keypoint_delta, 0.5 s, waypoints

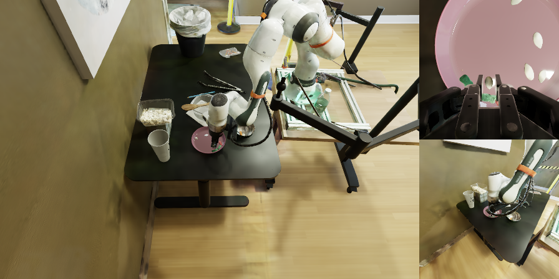R 30 1021 727, -3 100 3, 18 -3 98, 20. Camera 1037, 0 80 60, 100 0 0

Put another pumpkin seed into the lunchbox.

R499457501503500520496501480
